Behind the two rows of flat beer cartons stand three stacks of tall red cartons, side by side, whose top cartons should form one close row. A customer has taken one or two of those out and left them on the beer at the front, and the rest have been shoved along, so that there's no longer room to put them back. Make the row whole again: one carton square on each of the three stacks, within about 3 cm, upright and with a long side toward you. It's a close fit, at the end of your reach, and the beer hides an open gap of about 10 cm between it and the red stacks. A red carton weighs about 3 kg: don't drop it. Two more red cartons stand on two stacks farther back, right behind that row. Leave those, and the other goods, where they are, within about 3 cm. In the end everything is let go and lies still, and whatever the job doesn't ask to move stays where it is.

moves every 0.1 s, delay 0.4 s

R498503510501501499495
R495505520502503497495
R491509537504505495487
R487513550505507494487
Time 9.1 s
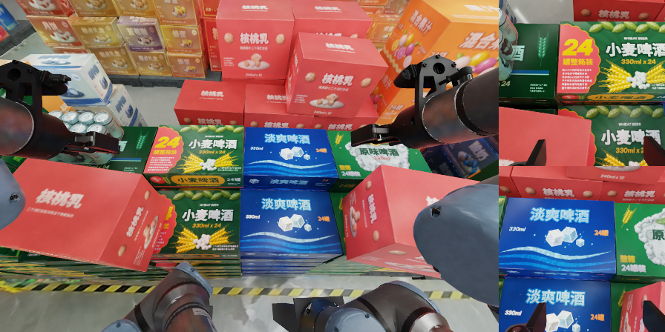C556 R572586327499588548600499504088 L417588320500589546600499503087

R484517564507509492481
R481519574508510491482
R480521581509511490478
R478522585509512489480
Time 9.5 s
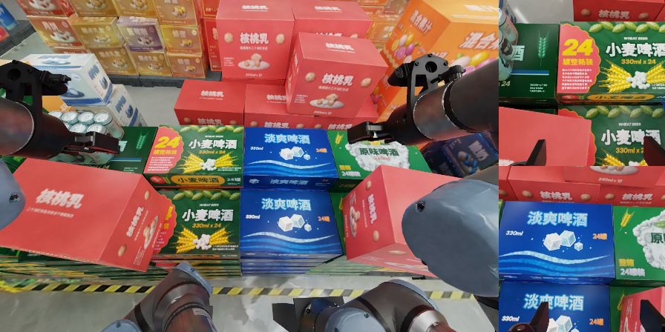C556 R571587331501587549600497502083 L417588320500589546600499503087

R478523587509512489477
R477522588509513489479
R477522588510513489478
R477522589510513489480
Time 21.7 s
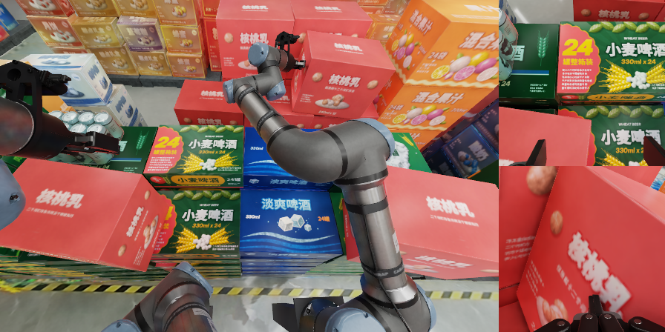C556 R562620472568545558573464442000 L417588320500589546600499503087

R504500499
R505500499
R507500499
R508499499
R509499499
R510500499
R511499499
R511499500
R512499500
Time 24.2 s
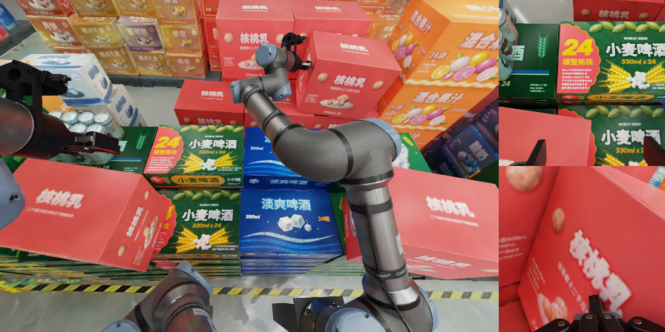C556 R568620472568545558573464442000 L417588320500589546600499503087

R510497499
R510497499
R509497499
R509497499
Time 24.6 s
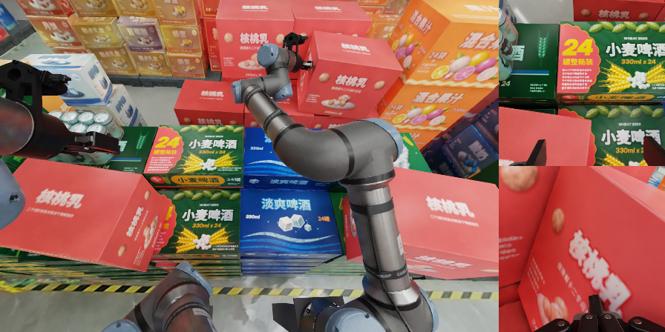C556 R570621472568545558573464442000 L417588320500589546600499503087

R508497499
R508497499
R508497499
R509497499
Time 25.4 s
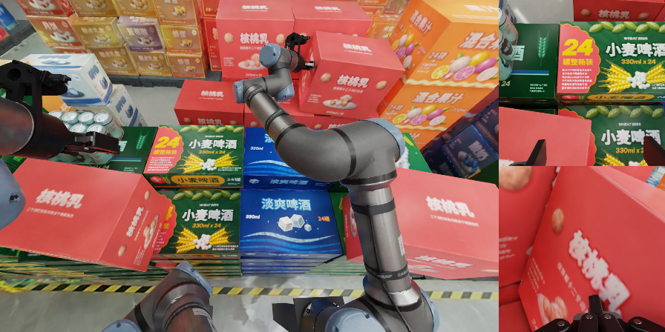C556 R572621472568545558573464442000 L417588320500589546600499503087

R508497499
R507497499
R506497499
R506497499
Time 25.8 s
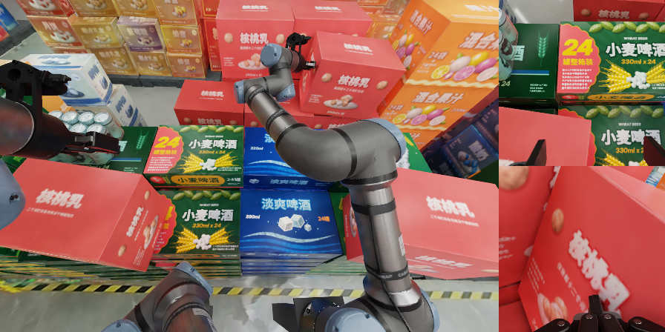C556 R573621472568545558573464442000 L417588320500589546600499503087

R505497499
R505497499
R505497499
R505497499
R505497499
R505497499
R505497499
R504497499
R504497499
R504497499
R506497499
R508497499
R510497499
R511497499
R512497499
R512497499
R512497500
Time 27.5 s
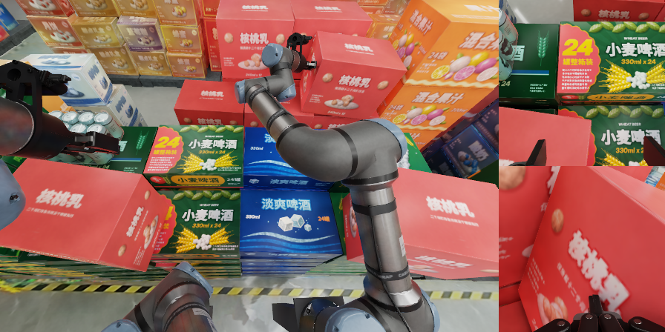C556 R574621472568545558573464442000 L417588320500589546600499503087

R512497500
R512497499
R512498499
R512498499
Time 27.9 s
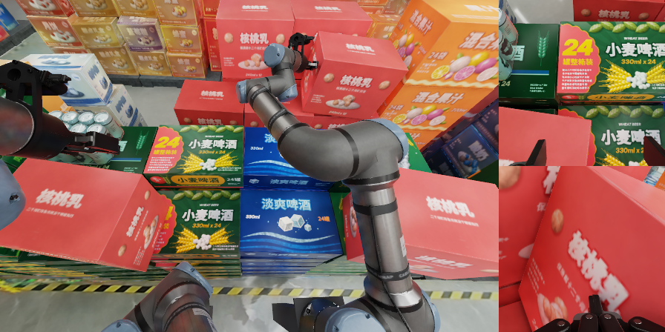C556 R575621472568545558573464442000 L417588320500589546600499503087

R512498499
R512498499
R512498499
R512498499
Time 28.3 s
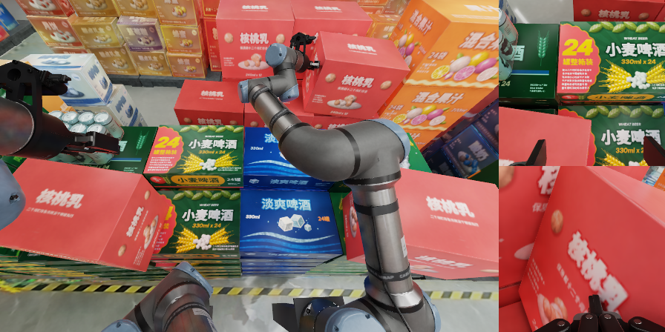C556 R577620472568545558573464442000 L417588320500589546600499503087

R512497499
R512497499
R512497499
R512497499
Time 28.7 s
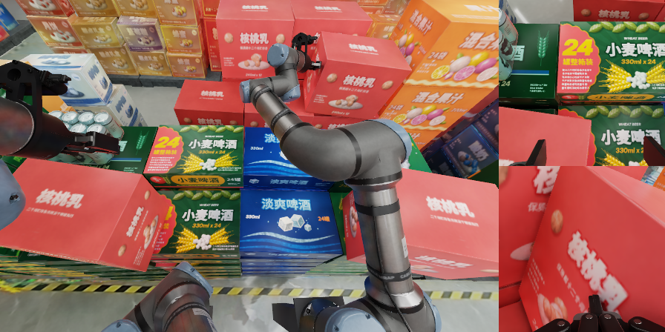C556 R579621472568545558573464442000 L417588320500589546600499503087

R512497499
R512497499
R512498499
R512498499
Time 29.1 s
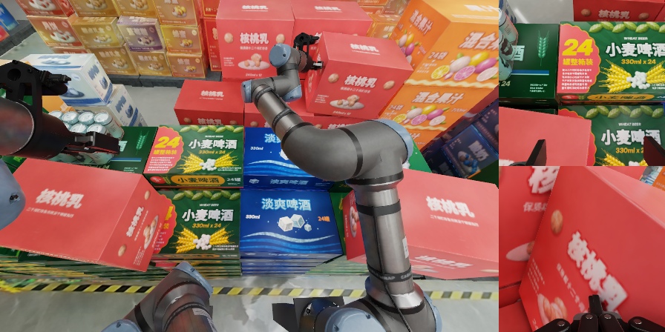C556 R581621472568545558573464442000 L417588320500589546600499503087

R512498499
R511498499
R510498499
R510498499
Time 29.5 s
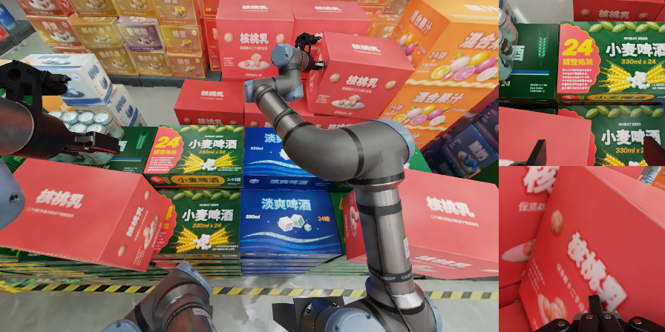C556 R582620472568545558573464442000 L417588320500589546600499503087

R510498499
R509498499
R509498499
R509498499
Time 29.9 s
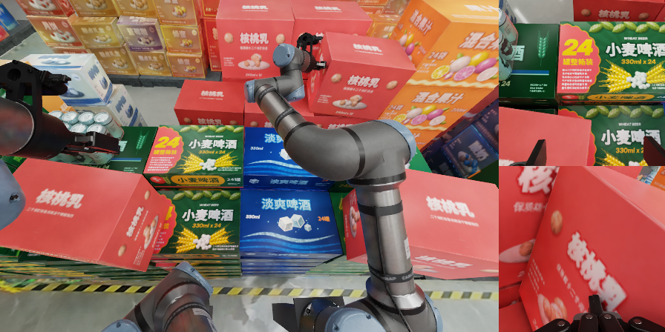C556 R584620472568545558573464442000 L417588320500589546600499503087

R508498499
R509498499
R509498499
R509498499
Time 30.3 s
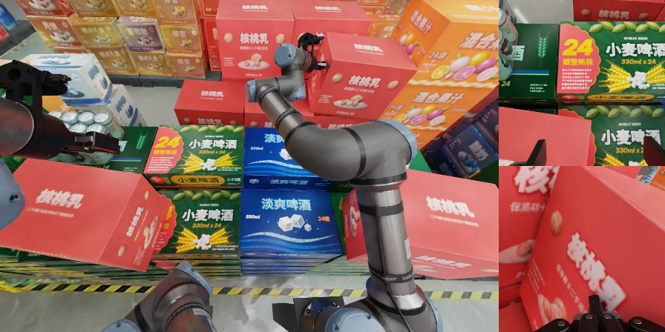C556 R585620472568545558573464442000 L417588320500589546600499503087

R508498499
R509498499
R510498499
R510498498
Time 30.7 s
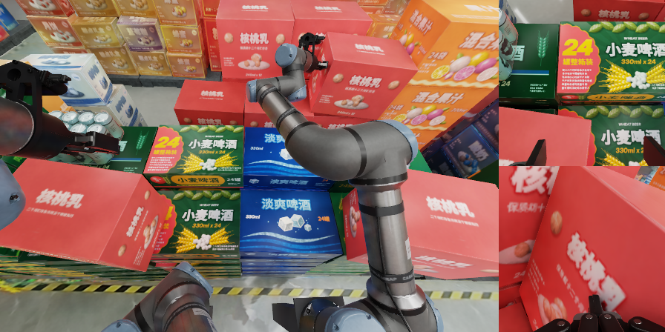C556 R586620472568545558573464442000 L417588320500589546600499503087

R510498498
R510498498
R500500500500500500500
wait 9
R500500500
R499500500
hold
hold
hold
hold
hold
R500500500
R501499499500501499500
R502499499
R503499499
R503499499
R503499499
R504498498
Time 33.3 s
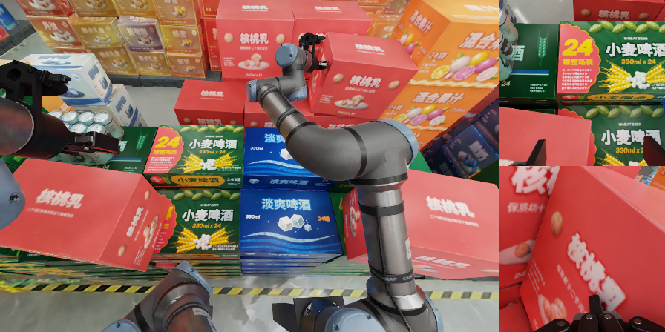C556 R586620473568545558574464443000 L417588320500589546600499503087

R504498498
R505498499
R506498499
R506498499
R507498499
R508498499
R509498499
R510498499
R510498498
R510498498
R510498498
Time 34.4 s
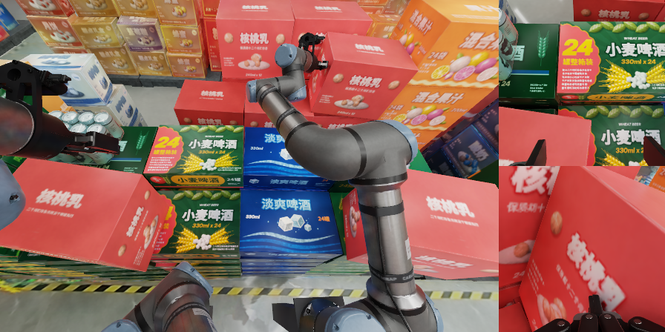C556 R586620472568545558573463443000 L417588320500589546600499503087

R510498498
R510498498
R510498498
R510498498
R510498498
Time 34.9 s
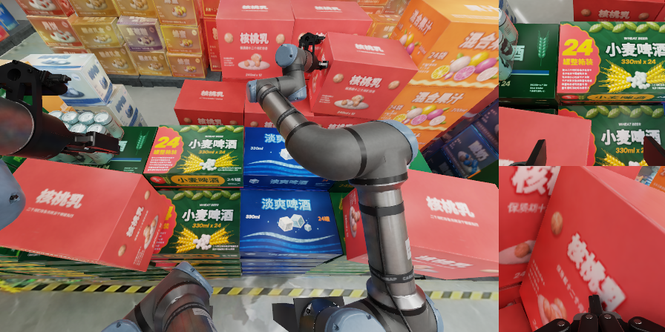C556 R586620473567545559574464443000 L417588320500589546600499503087

R510498498
R510498498
R510498498
R510498498
R510498498
R510498498
R511498498
R511498497
R512498497
R513498496
R514498495
R515498495
R516498495
R517498495
R517498495
R518498494
R519498494
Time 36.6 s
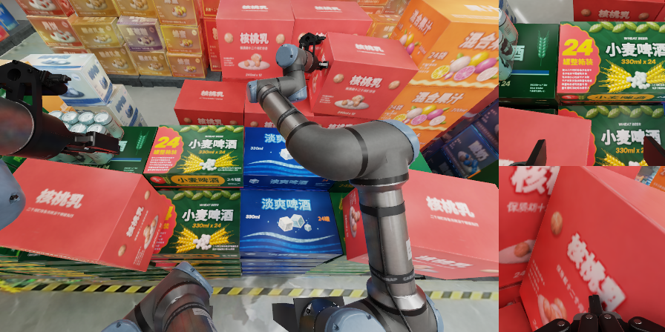C556 R586620472567545559574464443000 L417588320500589546600499503087

R520498494
R520498494
R521498494
R522498495
